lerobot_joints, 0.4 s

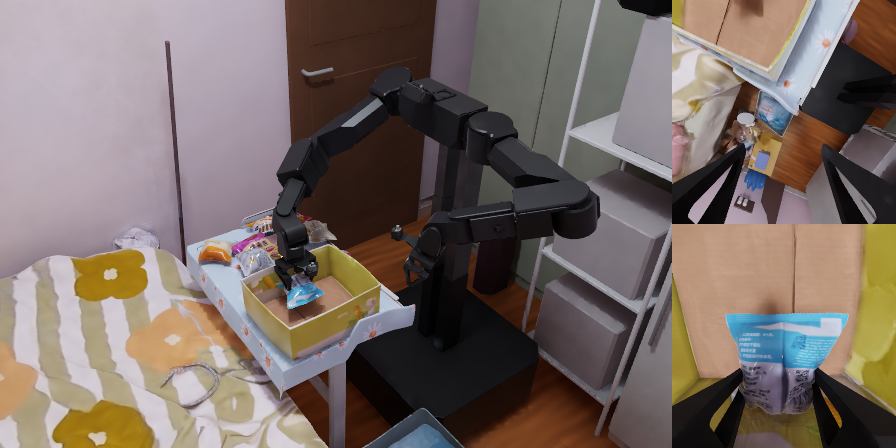R joints -65 1 78 -42 -52 47 63, 528 43 79, 2 18 -98, 100 -1 2, 63. L joints 85 -76 -105 118 74 -18 -58, 309 295 196, 11 -23 -97, -89 -46 1, 86. Camera 1211 1250 1241, -46 -68 -56, -83 56 0
{"right_j1.pos": -65.5, "right_j2.pos": 1.3, "right_j3.pos": 78.1, "right_j4.pos": -42.0, "right_j5.pos": -52.2, "right_j6.pos": 47.3, "right_j7.pos": 62.8, "right_grip.pos": 63, "left_j1.pos": 84.9, "left_j2.pos": -76.3, "left_j3.pos": -105.0, "left_j4.pos": 118.1, "left_j5.pos": 74.0, "left_j6.pos": -18.3, "left_j7.pos": -57.7, "left_grip.pos": 86}

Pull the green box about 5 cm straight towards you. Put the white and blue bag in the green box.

{"right_j1.pos": -64.3, "right_j2.pos": -0.6, "right_j3.pos": 79.3, "right_j4.pos": -37.4, "right_j5.pos": -49.8, "right_j6.pos": 48.1, "right_j7.pos": 59.1, "right_grip.pos": 61, "left_j1.pos": 85.0, "left_j2.pos": -76.2, "left_j3.pos": -104.9, "left_j4.pos": 117.9, "left_j5.pos": 74.0, "left_j6.pos": -17.6, "left_j7.pos": -58.0, "left_grip.pos": 88}
